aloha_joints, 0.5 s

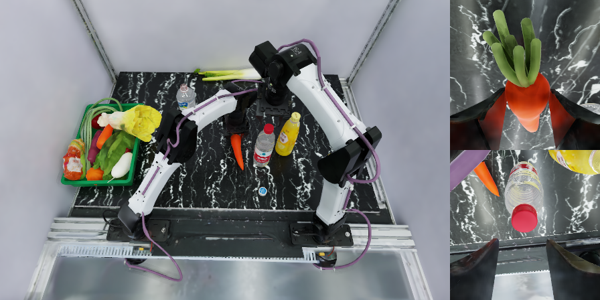R joints 34 106 123 -94 11 40, 287 -121 268, 29 -4 -96, -11 -99 1, 49. L joints -41 143 130 -69 -8 -48, 369 -21 48, 19 2 -98, 13 -99 0, 41. Camera -198 8 884, 52 1 -85, 2 -100 0
[-0.722, 2.498, 2.263, -1.213, -0.138, -0.838, 0.47, 0.599, 1.858, 2.140, -1.638, 0.194, 0.690, 0.56]

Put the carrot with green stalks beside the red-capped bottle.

[-0.727, 2.506, 2.224, -1.165, -0.161, -0.841, 0.00, 0.599, 1.858, 2.140, -1.638, 0.194, 0.690, 0.56]
